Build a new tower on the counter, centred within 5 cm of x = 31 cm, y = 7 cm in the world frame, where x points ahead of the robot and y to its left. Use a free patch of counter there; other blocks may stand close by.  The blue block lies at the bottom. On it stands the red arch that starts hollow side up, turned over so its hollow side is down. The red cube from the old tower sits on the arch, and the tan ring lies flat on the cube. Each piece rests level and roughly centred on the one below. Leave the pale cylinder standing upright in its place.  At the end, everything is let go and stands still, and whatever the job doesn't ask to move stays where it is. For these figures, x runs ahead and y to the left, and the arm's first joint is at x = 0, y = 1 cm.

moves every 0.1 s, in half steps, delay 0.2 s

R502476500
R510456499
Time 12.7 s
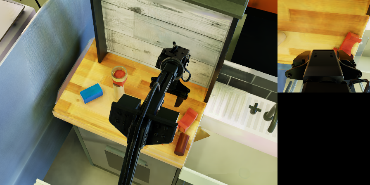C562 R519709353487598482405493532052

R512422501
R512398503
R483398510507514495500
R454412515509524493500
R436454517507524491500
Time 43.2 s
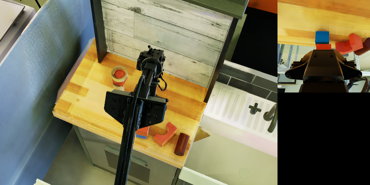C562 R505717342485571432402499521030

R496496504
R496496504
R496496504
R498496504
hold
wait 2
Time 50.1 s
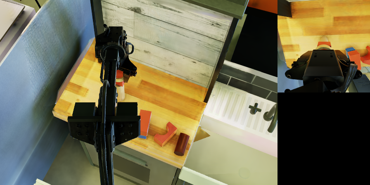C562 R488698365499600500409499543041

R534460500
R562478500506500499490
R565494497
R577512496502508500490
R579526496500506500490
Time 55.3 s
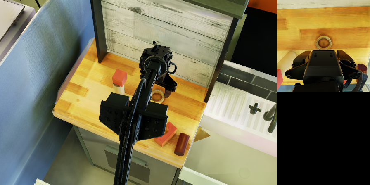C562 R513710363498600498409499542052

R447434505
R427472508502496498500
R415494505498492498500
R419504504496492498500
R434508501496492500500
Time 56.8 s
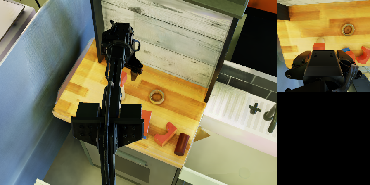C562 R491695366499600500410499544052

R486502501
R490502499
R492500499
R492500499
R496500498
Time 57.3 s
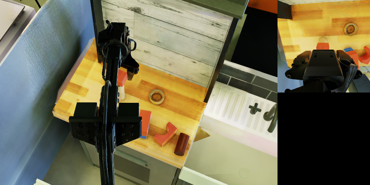C562 R489695366499600500410499543052

hold
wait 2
R498516496
R496526496
R496530496500502502500
R497524494
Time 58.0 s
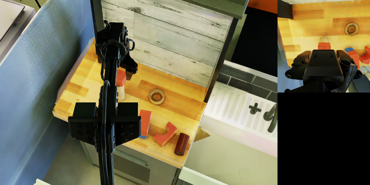C562 R488696366499600501410499543052

R498520496
R500518498
R500520496
R500520496
R498518496
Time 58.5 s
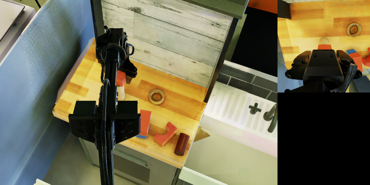C562 R488700366499600501410499543052

R500518496
R500512496
R500508498
R498504498
R500504498
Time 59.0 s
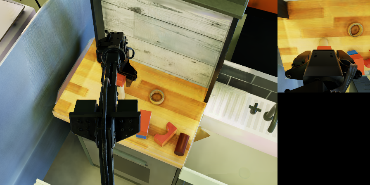C562 R488703366499600500410499543052

hold
hold
hold
hold
hold
hold
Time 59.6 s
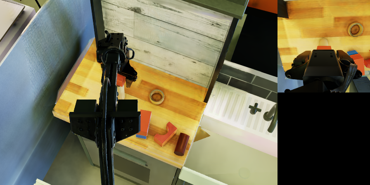C562 R488704365499600500410499543052

R500500500500500500460
R500500500500500500460
R500500500500500500462
R500500500500500500472
R500500500500500500472
R500500500500500500472
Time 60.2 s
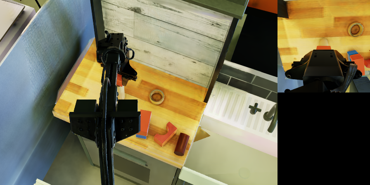C562 R488704365499600500410499543029

R500472502
R502444504504498500490
R520452480504492500490
R536466460506488501490
R541480452504490500490
R547496453502492498490
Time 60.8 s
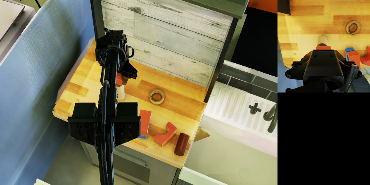C562 R488699362499600500407499538029

R550506447502492498490
R550514441502490500490
R536504464
R536506467502498498490
R534510463504494498490
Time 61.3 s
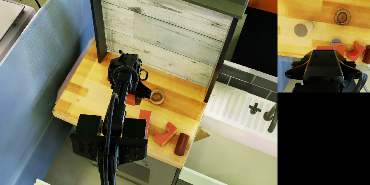C562 R497702349499600499404499526029

R534514459500494500490
R531514471
R522516480500500500490
R518516484
R513510489
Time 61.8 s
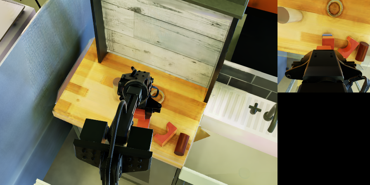C562 R502706342499600500402499520029

R511510493
R508512497
R506514499
R506514497
R506512497
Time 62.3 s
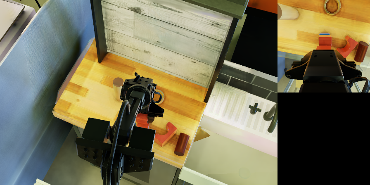C562 R504709340499600501402499520029

R506512499
R506508499
R504504496
R506502499
R506500499
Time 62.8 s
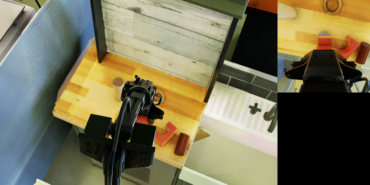C562 R504711340499600501402499520029

R506500499
R506498501
hold
hold
hold
hold
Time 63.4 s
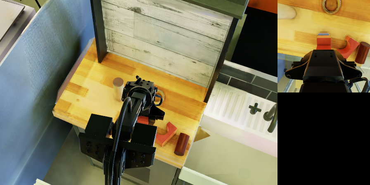C562 R504711340499600501402499521029

hold
R500500500500498500524
R500500500500498500524
R500500500500500500520
hold
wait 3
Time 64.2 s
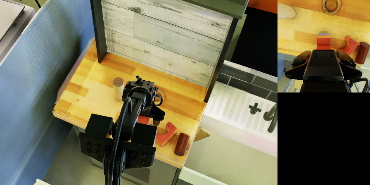C562 R504711340499600501402499520052

R502472502
R504446504502500498500
R513444530
R524450559504500496500
R520474542
R518512536
R524536545496500500500
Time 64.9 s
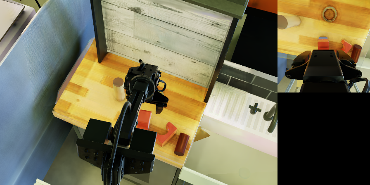C562 R506702345499600501402498520052

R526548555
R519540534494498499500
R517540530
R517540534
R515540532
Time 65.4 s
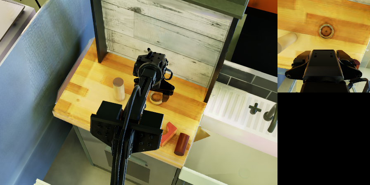C562 R510707355499600501402499521052

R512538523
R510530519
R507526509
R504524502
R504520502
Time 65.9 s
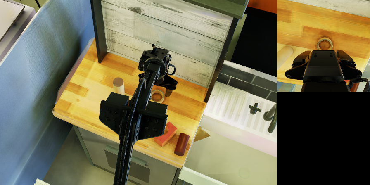C562 R513715363499600501402499521052

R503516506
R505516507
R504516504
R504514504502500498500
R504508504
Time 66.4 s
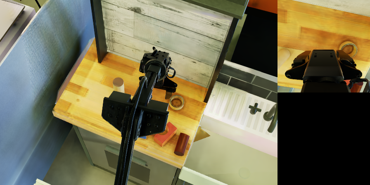C562 R513720363498600499402499521052

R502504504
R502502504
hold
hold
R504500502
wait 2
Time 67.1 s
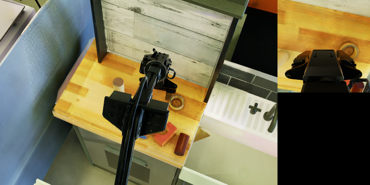C562 R514721364499600499402499521052

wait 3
R515498493
R532496485
R542498482
R542500484
R535500488
R529500489
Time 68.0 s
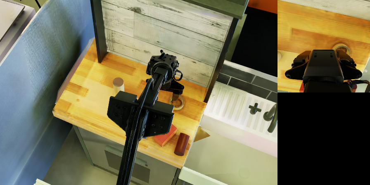C562 R519721363499600500402499520052

R523498490
R517500490
R515500491
R515500491498500502500
R515500491
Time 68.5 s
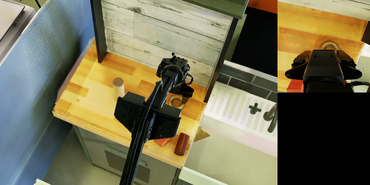C562 R525721361499600500402499521052

R513500491
R507500495
R502500496
R498500496
R496500498
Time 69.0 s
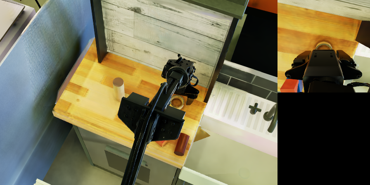C562 R528721360500600501402499521052

R496500498
R498500496
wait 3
R500510502
R500518504
R500522504502500500500
R500514502
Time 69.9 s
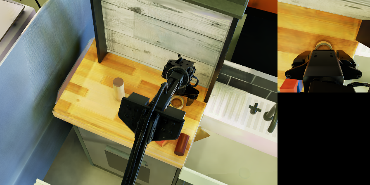C562 R528722359499600499402499521052

R500512504
R498514502
R498516502
R498514502
R498514502
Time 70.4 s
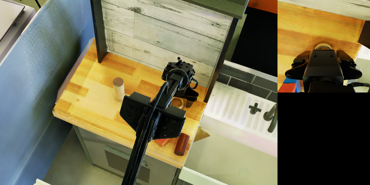C562 R528725360499600500402499520052

R500508502
R500506502
hold
hold
R500500504
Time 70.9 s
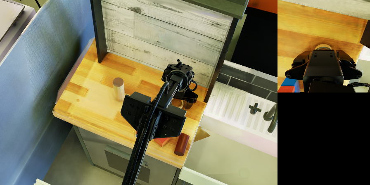C562 R528727359499600499402499520052

R500500504
hold
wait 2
R498502500500500500460
R500500502500502500460
R500500500500500500461
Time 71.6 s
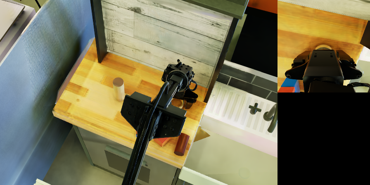C562 R528727360499600500402499521046

R498500498500500500461
R498500498500500500461
R496476496498498500490
R495452491496498500490
R484426484
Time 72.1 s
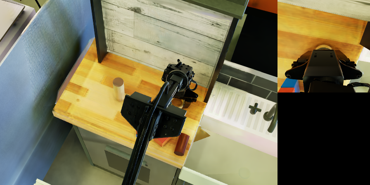C562 R528727360499600500402499521040

R472406481
R449408467
R434416455
R421424448
R419426445502494498490
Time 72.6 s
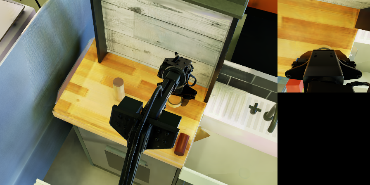C562 R525713355498600499403499523040

R427442450500494498490
R442458462
R455474469
R468498479
R479516488500498500490
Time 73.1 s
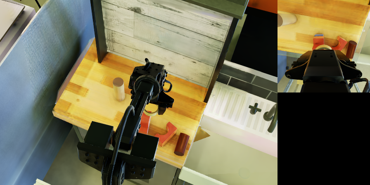C562 R508699342498600499403499522040

R487524493
R490518495
R492516495
R494518495
R494520495
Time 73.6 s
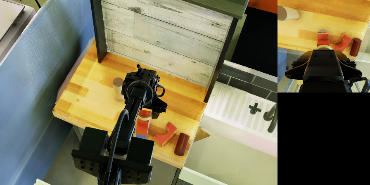C562 R505700340499600500402499522040

R494518495
R493516493
R495516493
R494512495
R494508495
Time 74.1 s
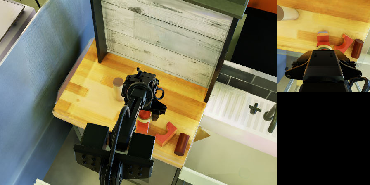C562 R505704340499600500402499522040

R494504495
R494504495
R494504495
R494504495
hold
hold
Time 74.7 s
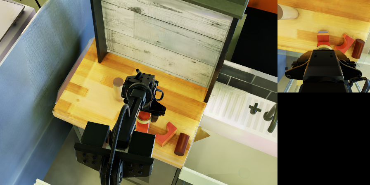C562 R505705340499600500402499521040

hold
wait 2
R500500500500500502514
R500500500500500502513
R502498500500500500511
hold
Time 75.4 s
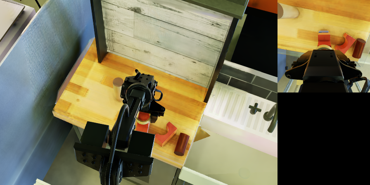C562 R504705340499600499402499521045

hold
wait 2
R502478502502500498500
R505456507
R503434506
R505420509506500497500
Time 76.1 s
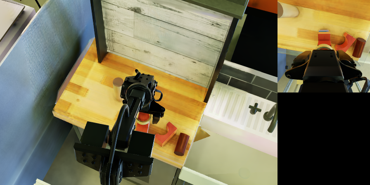C562 R504704339498600497402499521052

R503430506506500497500
R504448504
R504470504
R504486504
R504494502
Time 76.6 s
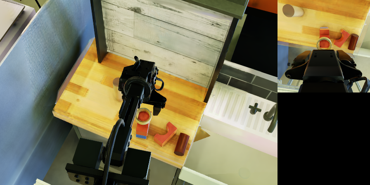C562 R504691339498600498402499521052

R504494502
R504494502
R504494502
R502496500
hold
hold
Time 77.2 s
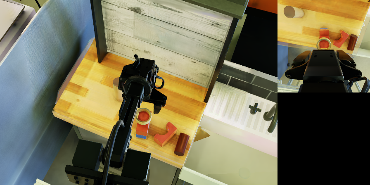C562 R504690340499600499402499521052

hold
hold
hold
hold
hold
